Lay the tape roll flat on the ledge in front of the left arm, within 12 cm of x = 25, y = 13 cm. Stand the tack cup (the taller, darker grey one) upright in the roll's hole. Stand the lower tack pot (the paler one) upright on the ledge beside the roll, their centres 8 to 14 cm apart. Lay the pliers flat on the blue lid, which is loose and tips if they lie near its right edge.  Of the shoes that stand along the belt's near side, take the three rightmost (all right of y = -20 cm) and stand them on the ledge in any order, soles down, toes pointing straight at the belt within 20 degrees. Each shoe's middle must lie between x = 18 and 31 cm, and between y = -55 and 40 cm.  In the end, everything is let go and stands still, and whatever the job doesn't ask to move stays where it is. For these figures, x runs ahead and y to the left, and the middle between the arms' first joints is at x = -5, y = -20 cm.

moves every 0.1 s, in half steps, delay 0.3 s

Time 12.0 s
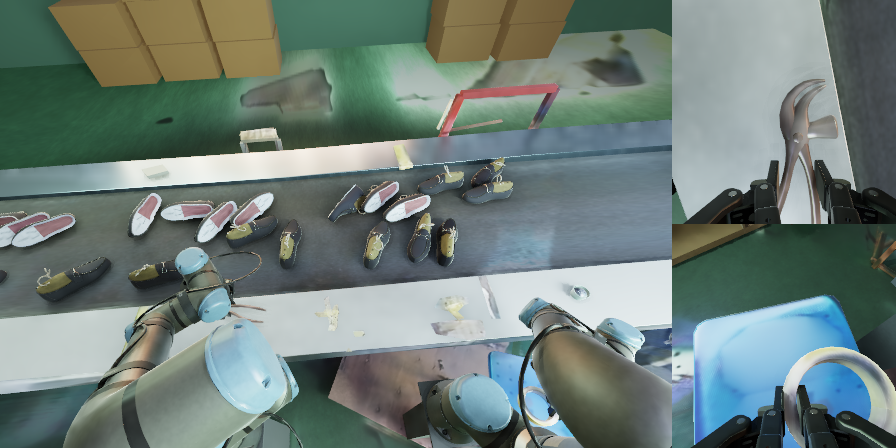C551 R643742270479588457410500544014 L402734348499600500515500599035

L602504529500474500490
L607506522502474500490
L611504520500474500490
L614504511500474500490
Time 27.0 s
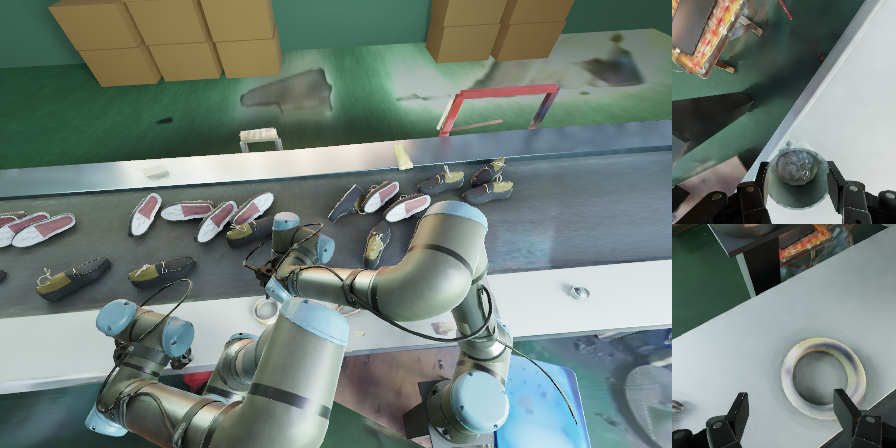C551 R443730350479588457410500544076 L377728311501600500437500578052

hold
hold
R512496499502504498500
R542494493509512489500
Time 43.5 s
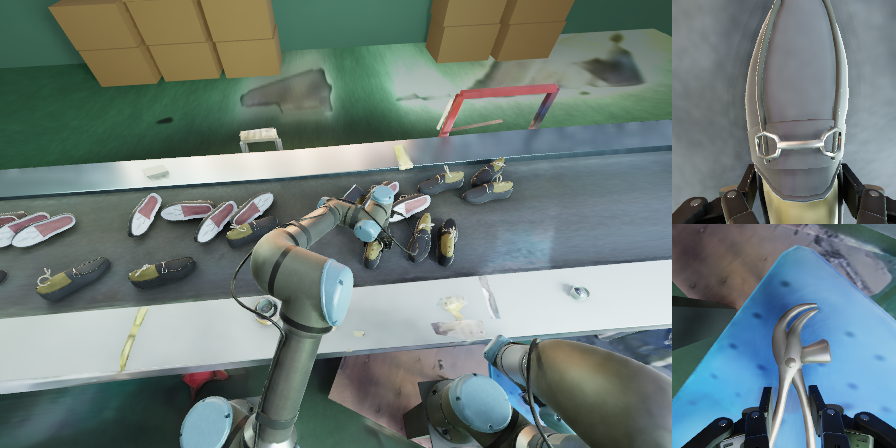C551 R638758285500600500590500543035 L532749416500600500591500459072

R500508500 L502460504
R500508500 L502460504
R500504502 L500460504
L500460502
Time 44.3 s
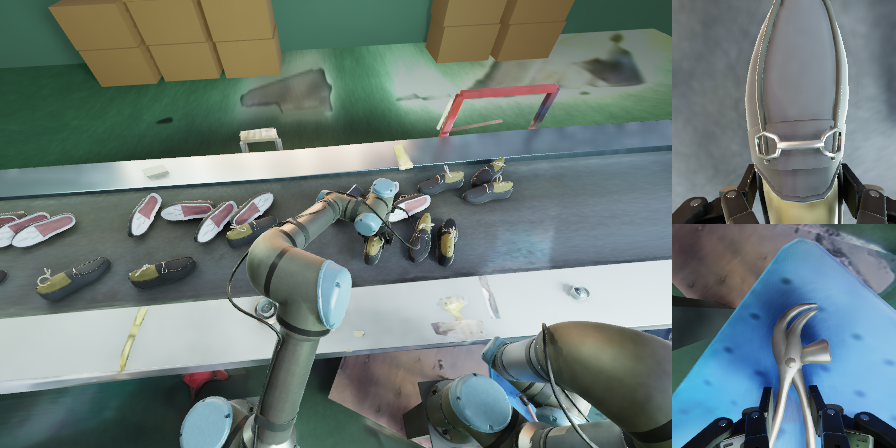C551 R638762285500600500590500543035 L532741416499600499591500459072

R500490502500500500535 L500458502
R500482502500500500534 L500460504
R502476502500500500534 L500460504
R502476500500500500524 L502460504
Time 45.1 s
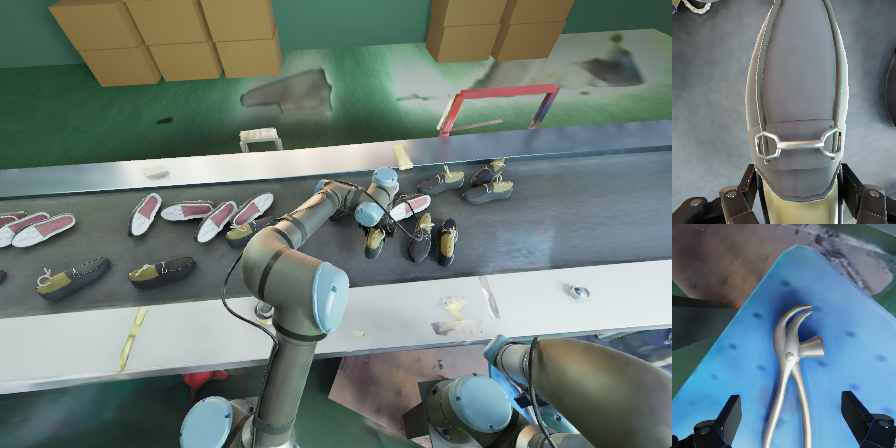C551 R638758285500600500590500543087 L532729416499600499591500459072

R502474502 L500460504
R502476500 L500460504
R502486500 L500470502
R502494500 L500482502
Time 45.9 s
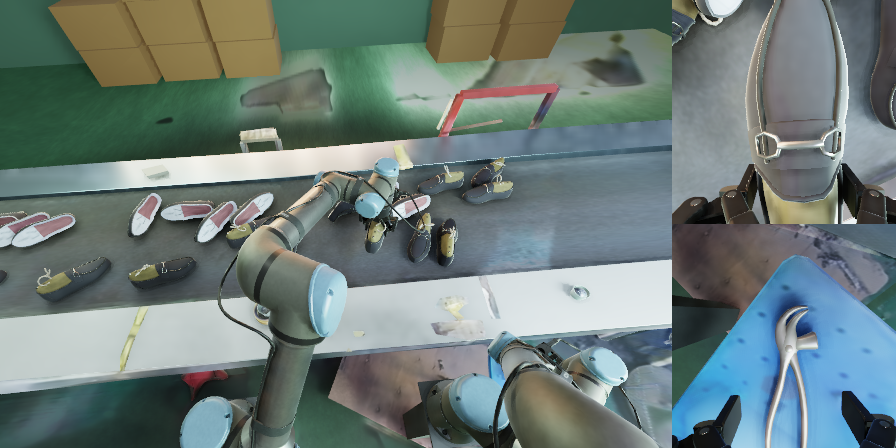C551 R638751285500600500590500543087 L532720416500600499591500459072

L500494502
L500496502
hold
hold
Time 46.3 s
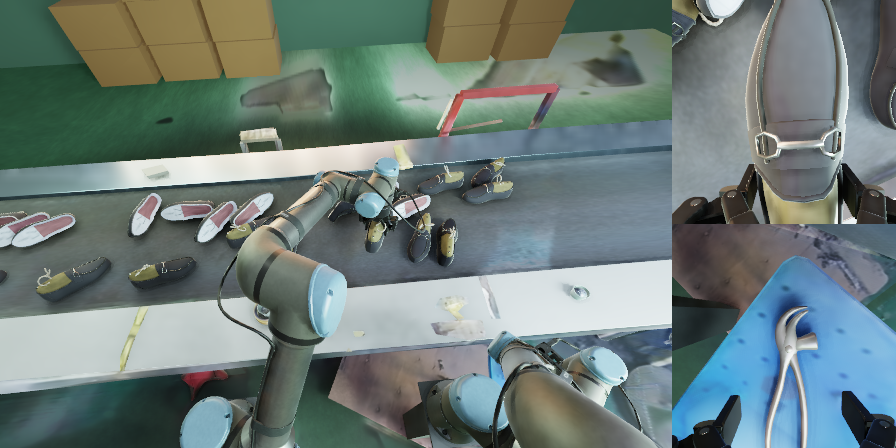C551 R638751285500600500590500543087 L532720416500600499591500459072

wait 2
L488498503
L455494511500498500490
L404488519500494500490
L350482523500490500490
L305478520500488500490
L267476508500486500490
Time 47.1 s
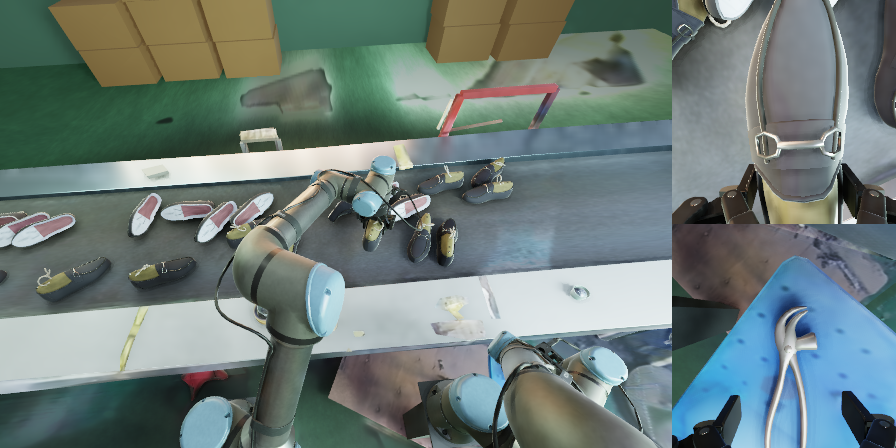C551 R638751285500600500590500543087 L527718418500600500592500460072

L239478487500484500490
L221482457500484500490
L216488426500482500490
L220498393500480500490
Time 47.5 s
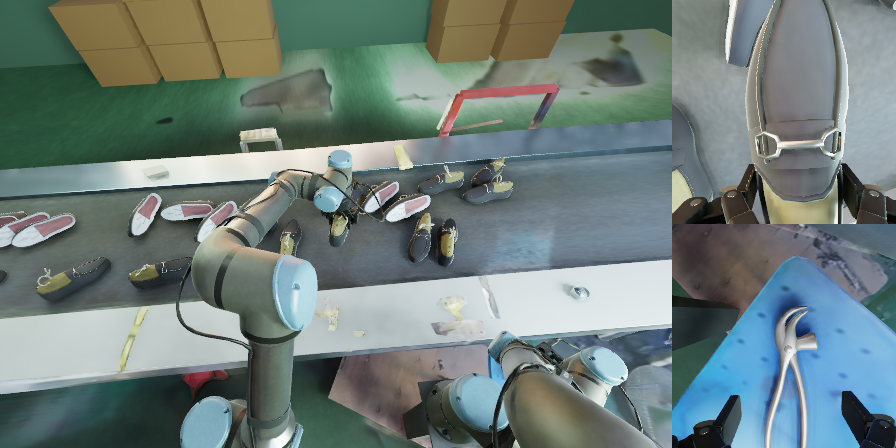C551 R638751285500600500590500543087 L492714421500600500594500467072

L237508363500480500490
L262520336500480500490
L296528318500480500490
L331540308500480500490
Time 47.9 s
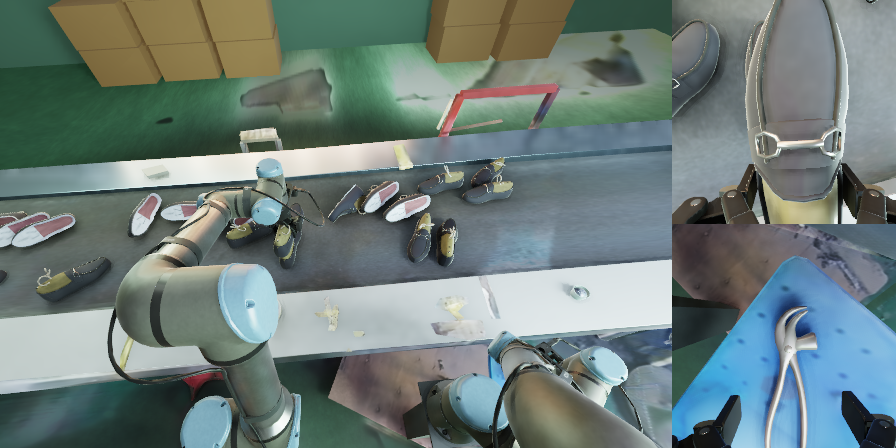C551 R638751285500600500590500543087 L441712407500600500598500478072

L369548306500480500490
L404556314500482500490
L436558326498482500490
L461558347498486500490
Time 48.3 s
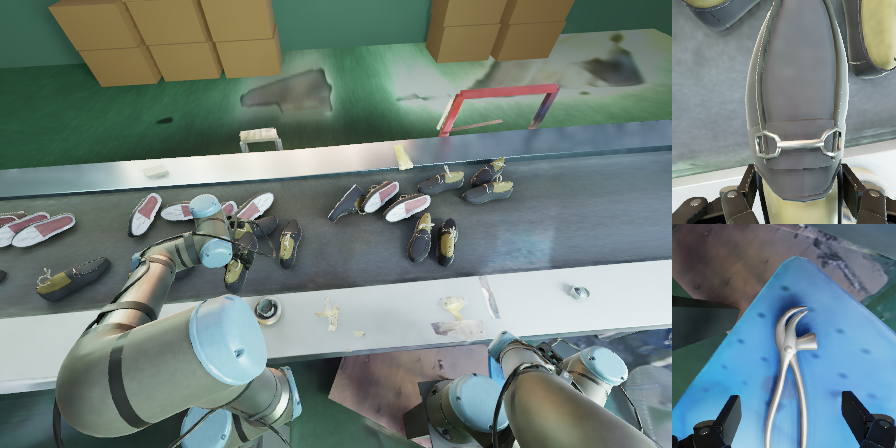C551 R638751285500600500590500543087 L404717374500600500600500491072

L477556370498486500490
L490550398500490500490
L500540426500492498490
L503526455
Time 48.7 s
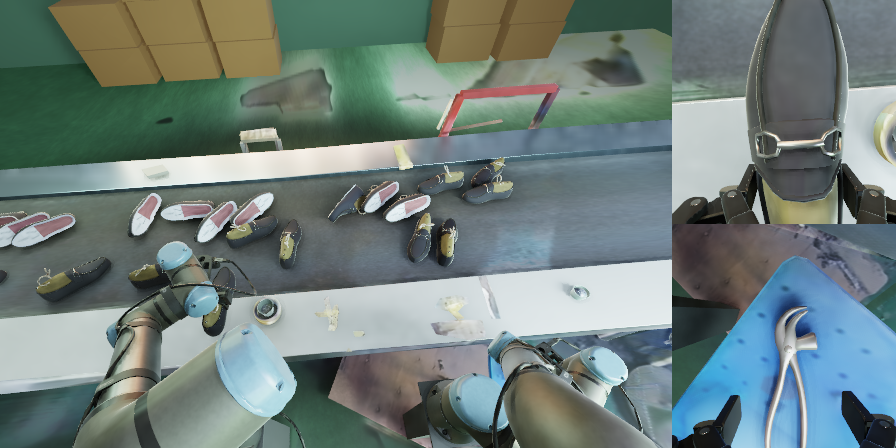C551 R638751285500600500590500543087 L393727344500600500600500501072

L502512482
L502506496
hold
hold
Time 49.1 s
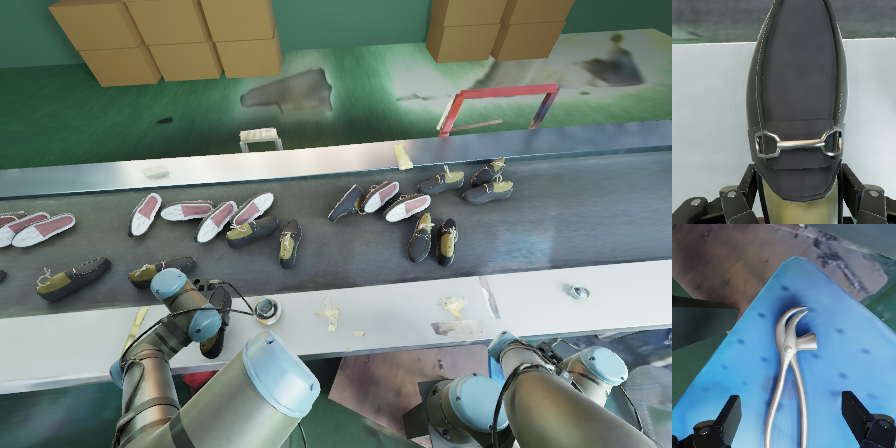C551 R638751285500600500590500543087 L392733331500600500600500506072

L504504498
L504504498
hold
hold
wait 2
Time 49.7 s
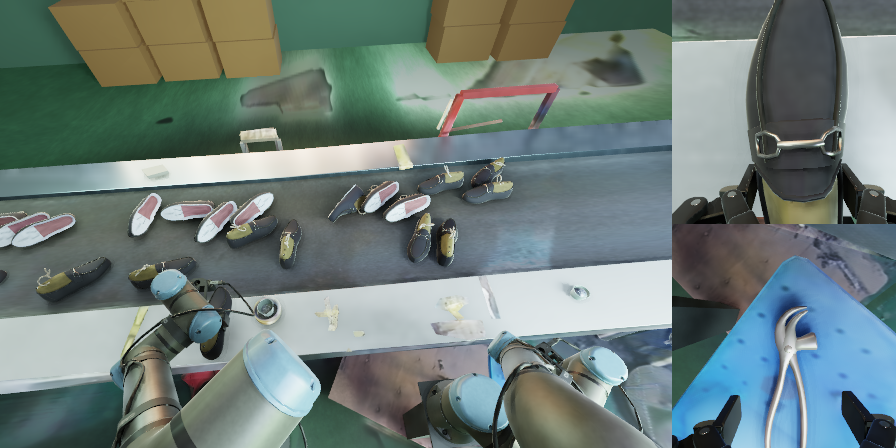C551 R638751285500600500590500543087 L392733331500600500600500506072

hold
R507496505
R527488525
R554474552500498500500
R582460581
R603450607500496500500
R619446627
R631448642500494500500
R636450652
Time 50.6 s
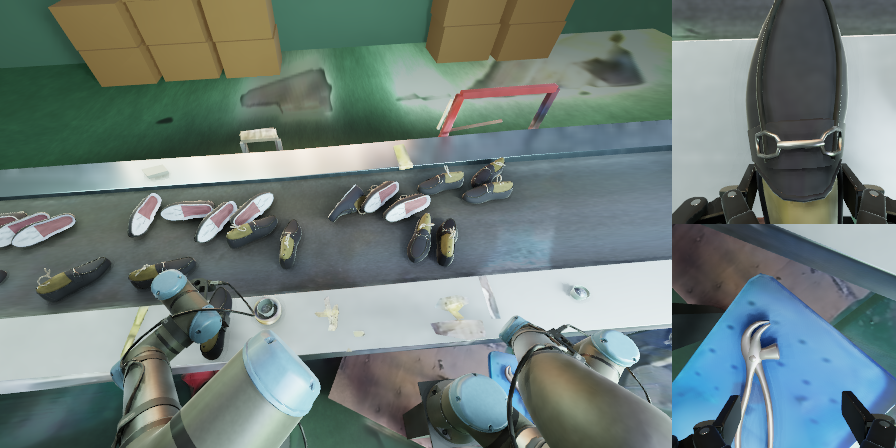C551 R649745295500600500590500544087 L392734331501600500600499506072

R636456656500494500500
R630464656500496500500
R622472651500494500500
R608482639
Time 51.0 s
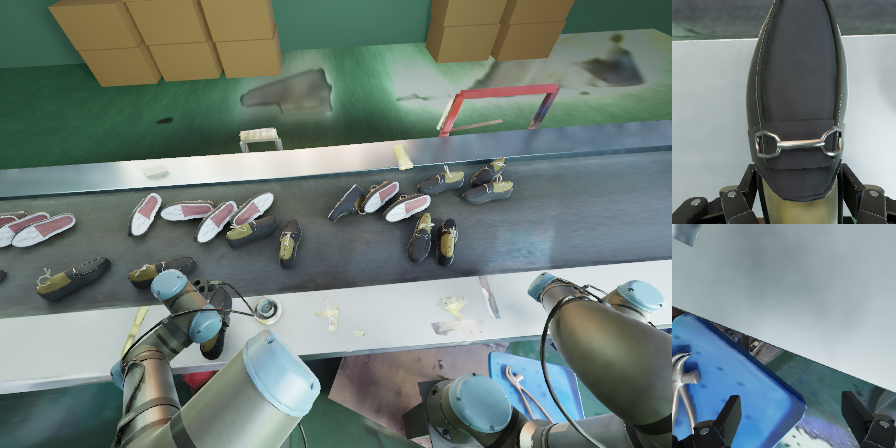C551 R672736321500600500589500546087 L392734331501600500600499506072

R594488622498496500500
R576494600
R557498576500496500500
R533500547
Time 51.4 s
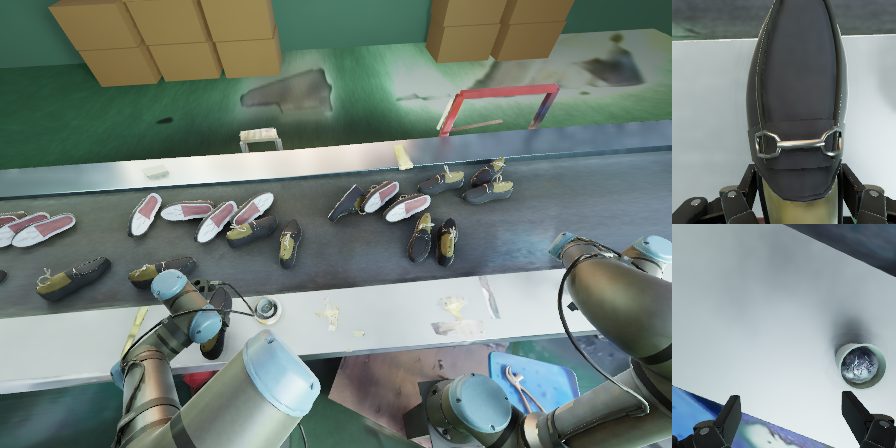C551 R694731348501600500587499549087 L392734331501600500600499506072

R512502521
R502502504
hold
hold
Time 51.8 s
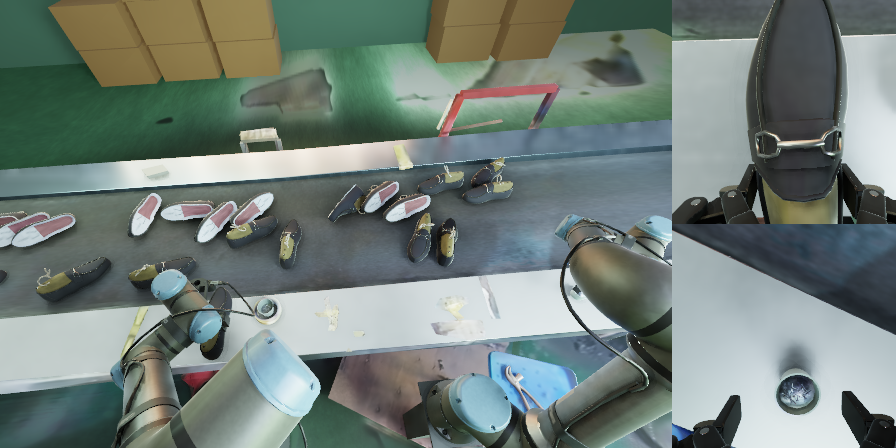C551 R704730361501600500586499550087 L392734331501600500600499506072

hold
R504512496498500502485 L500504500
R509518493500500502485 L500510500
R513524490500500500486 L500514500
R513524492 L500514500
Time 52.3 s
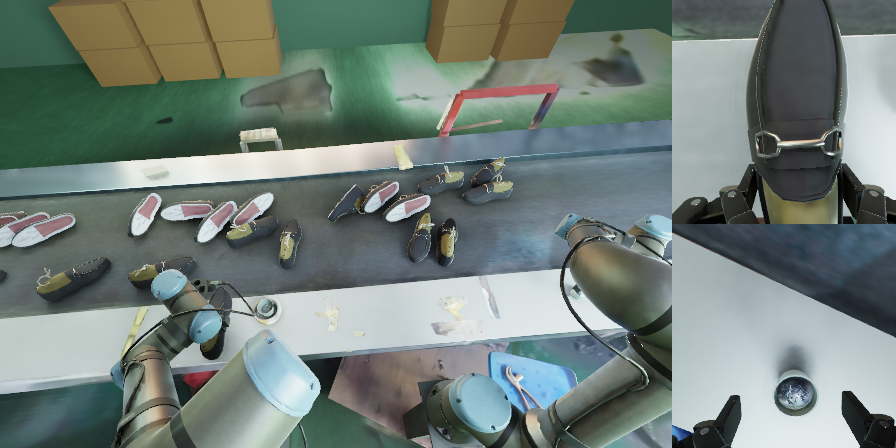C551 R704730361501600500586499550087 L392734331501600500600499506072

R511526491 L498512500
R513526490 L498512500
R511526489 L498510500
R509528491 L500508500
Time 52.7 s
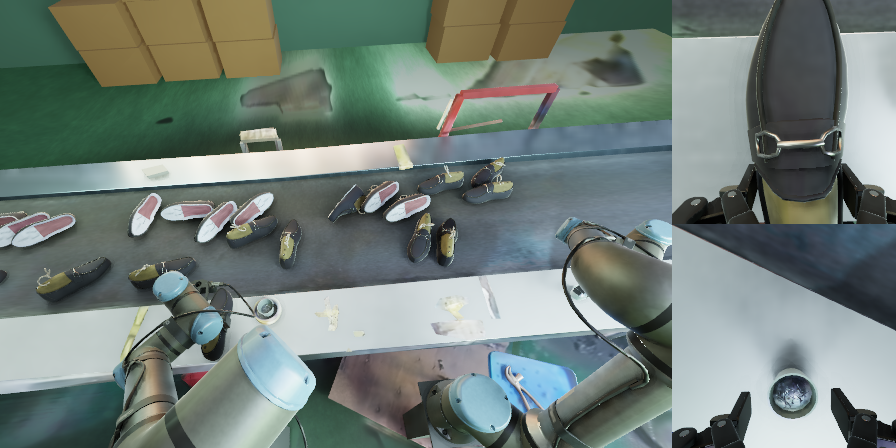C551 R706733360500600500586500550072 L392736331501600500600499506072

R503526494 L500506500
R502526498 L500506500
R500522498 L500504500
R500520498
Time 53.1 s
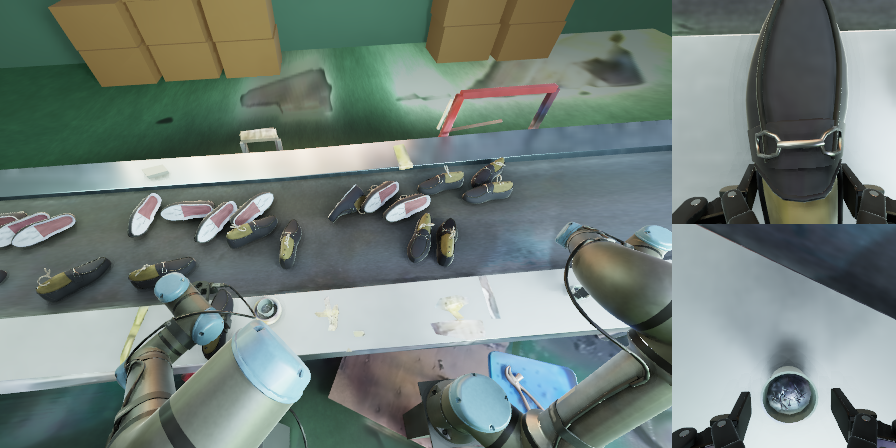C551 R708738358500600500586500550072 L392738331501600500600499506072

R500512498 L500500500500498500516
R500506498 L500500500500498502516
L500500500500500500516
L500500500500500500514
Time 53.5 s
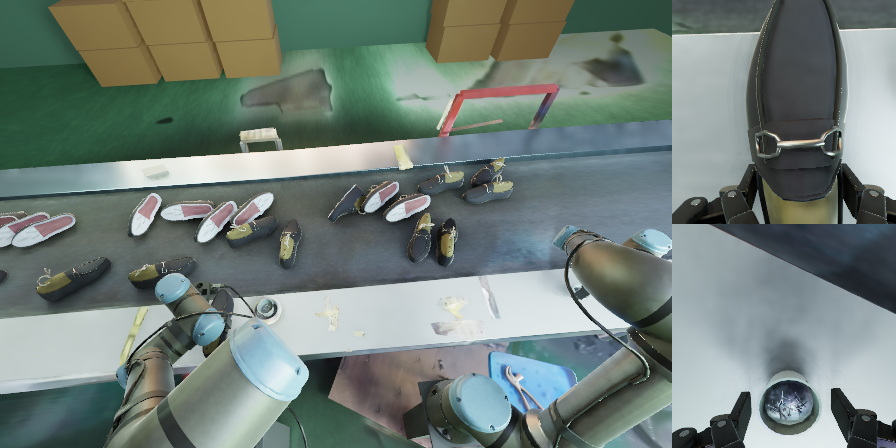C551 R708742358500600500586500550072 L392738331501600500600499506072

hold
hold
hold
hold
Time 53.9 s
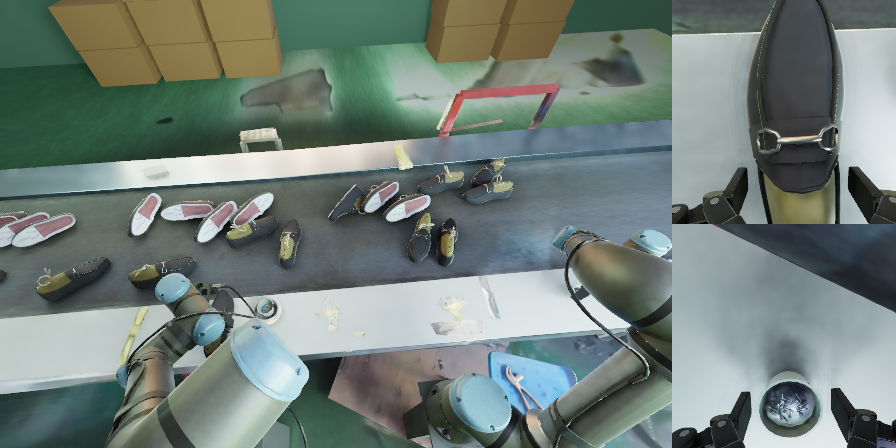C551 R708742358500600500586500550072 L392738331501600500600499506087

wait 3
R500500500500500500460
R500500500500500500460
R500498500500500500460 L500492500
R500498500500500500460 L500482500
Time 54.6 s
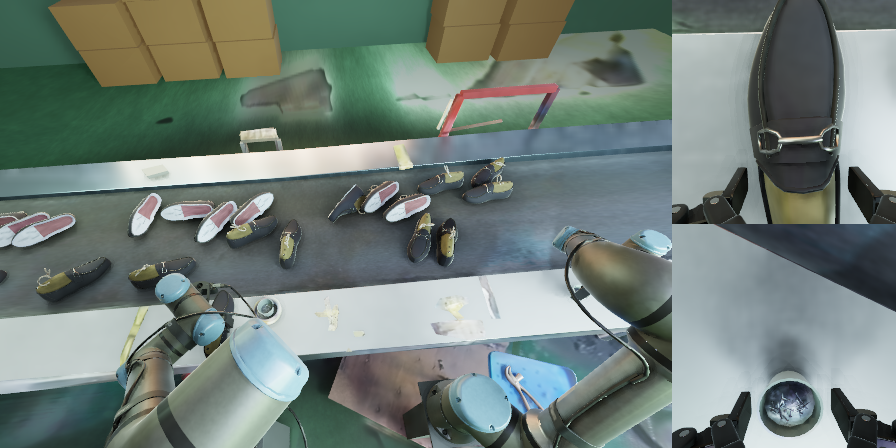C551 R708742358500600500586500550072 L392738331501600500600500507087

R500496500500500500460 L500476500
R500496500500500500460 L500474500
R500484500500500500460 L500476500
R502472500 L500474500
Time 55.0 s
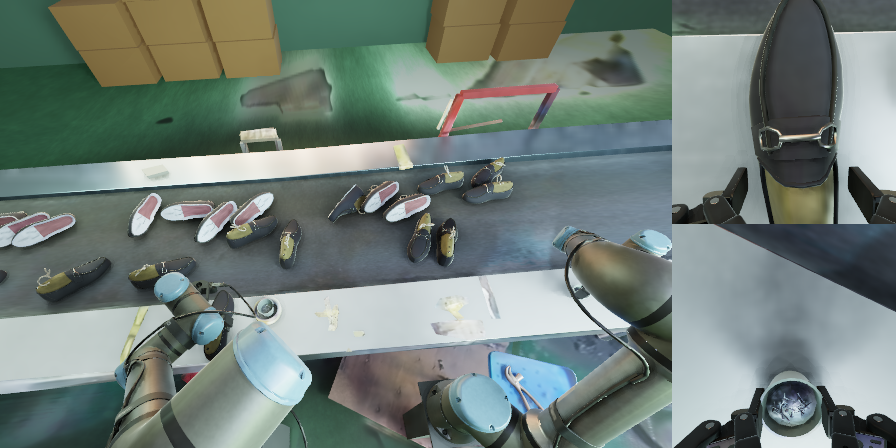C551 R708742358500600500586500550049 L392736331501600500600499507087

R502462502 L500476500
R502464504 L500476500
R502464504 L500476500
R502464504 L500476500
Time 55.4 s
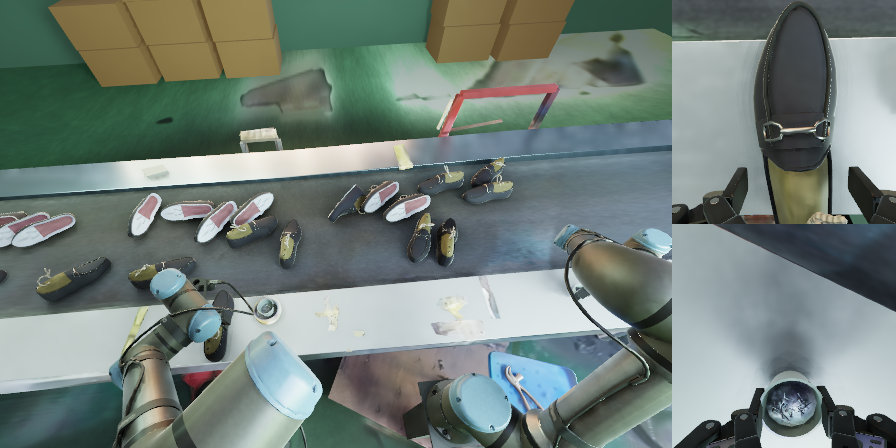C551 R708740358500600500586500550049 L392732331501600500600499507087

R502462504 L500474500
R502462504 L502476498
R502462504 L502474500
R500462502 L502476500
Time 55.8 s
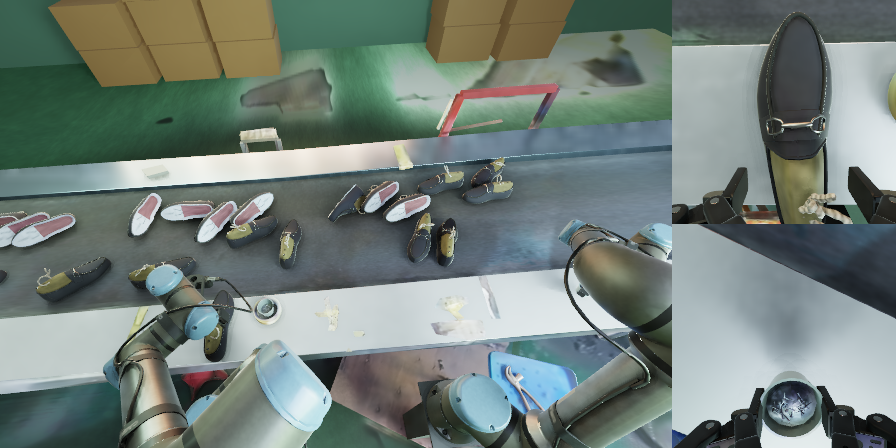C551 R708734358500600500586500550049 L392728331501600500600499507087

R500464502 L500474500
R502464502 L500476498
R502464504 L500476498
R502462504 L500476500
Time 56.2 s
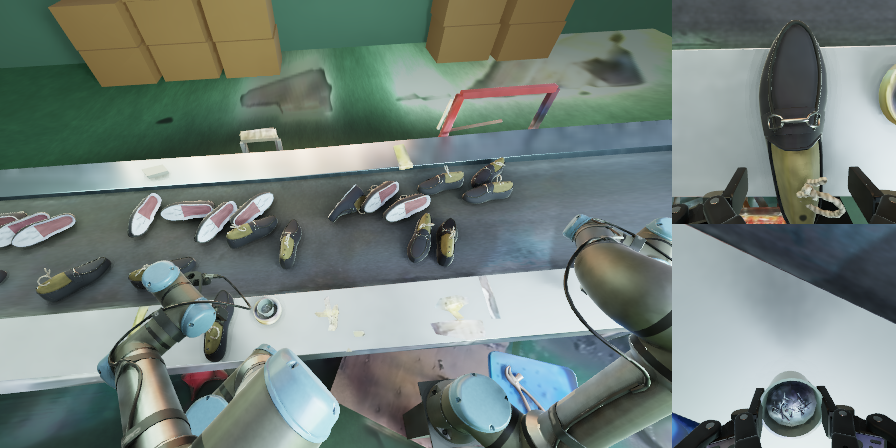C551 R708729358500600500586500550049 L392723331501600500600499507087

R502462502 L500476500
R502462504 L500476500
R500464502 L500476498
R500462502 L500474500
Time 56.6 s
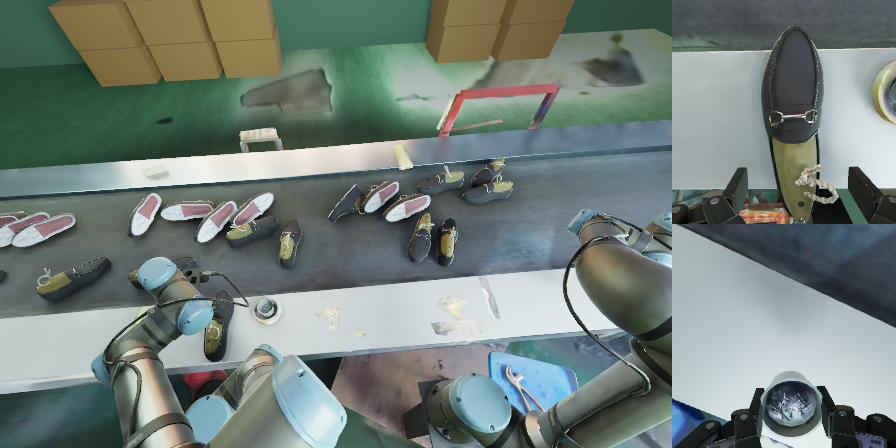C551 R708724358500600500586500550049 L392719331501600500600499507087

R500464502 L500474500
R502462504 L500476500
R502474504 L500484498
R502484504 L500494498
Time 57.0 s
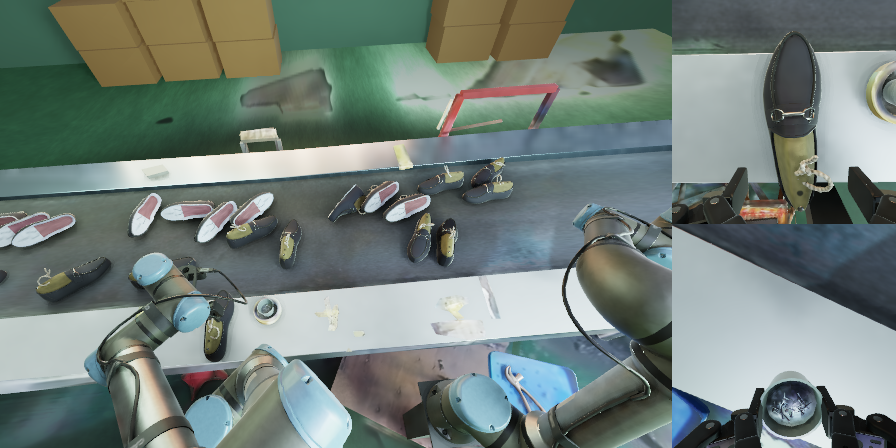C551 R708717358500600500586500550049 L392714331501600500600500507087

R500494502
R500496502
hold
hold
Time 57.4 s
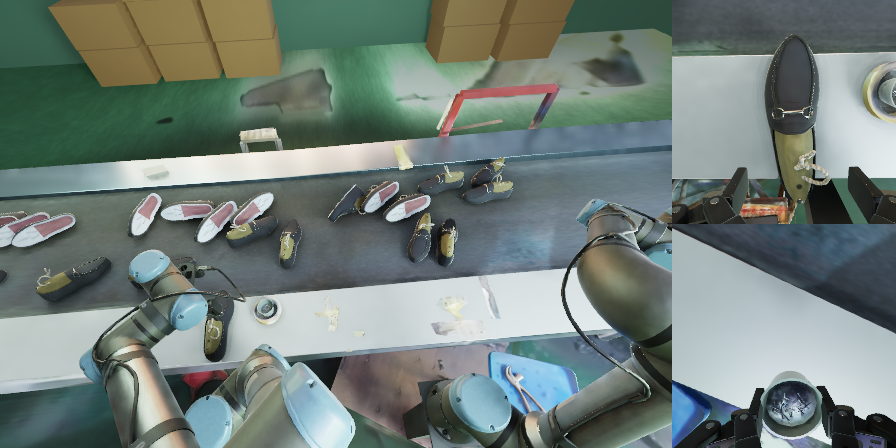C551 R708714358500600500586500550049 L392712331500600500600500507087

hold
R495500507
R483502526500496500490
R460504555500488500490
R435508584500480500490
R407512607500474500490
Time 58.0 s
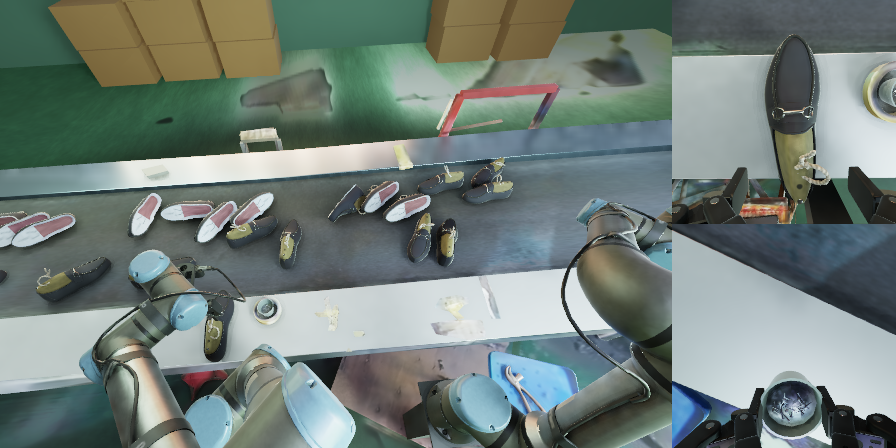C551 R707714359500600500586500551049 L392712331500600500600500507087

R382514628500468500490
R355516641500464500490
R328518648500460500490
R299520648500456500490
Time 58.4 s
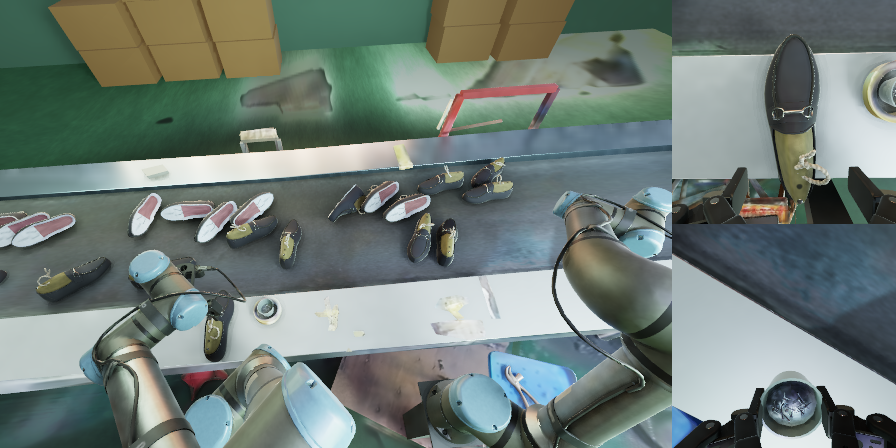C551 R695715374500600500579500561049 L392712331500600500600500507087

R273522643500450500490
R245522632500448500490
R223522614500444500490
R204522592500444500490
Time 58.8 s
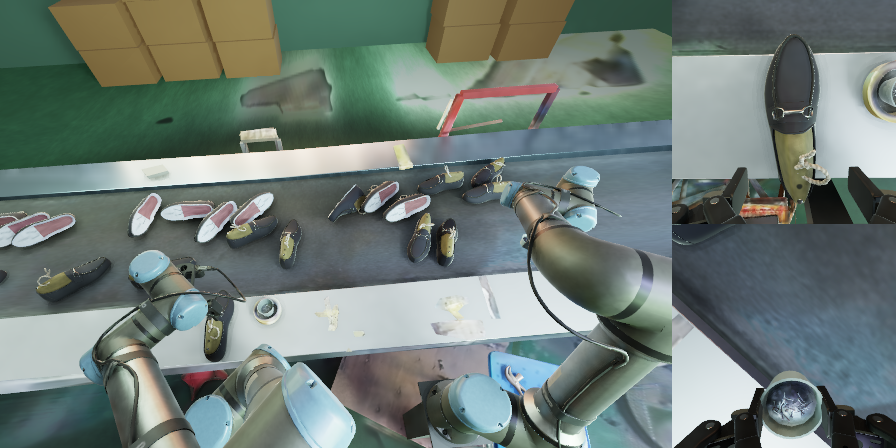C551 R663718401500600500561500579049 L392712331500600500600500507087

R193524565500442500490
R300516533498462500490
R298516511498462500490
R268518494500456500490
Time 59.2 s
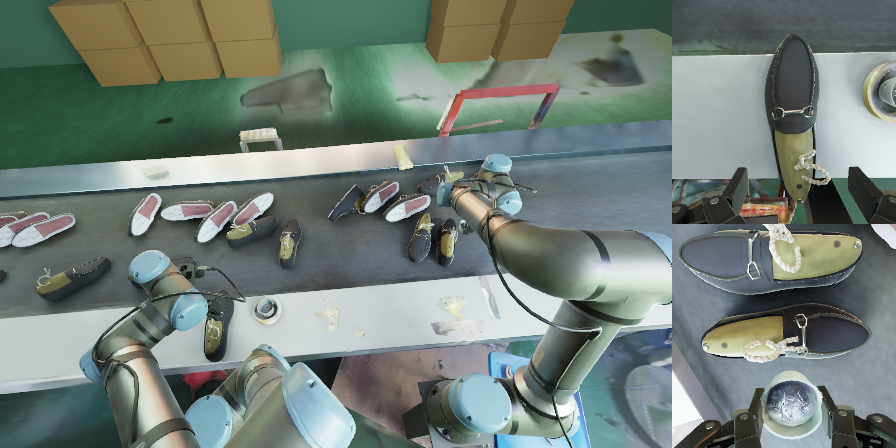C551 R612722421500600500530500595049 L392712331500600500600500507087

R292518491500462500490
R300516472500462500490
R283516450500458500490
R304516454500462500490
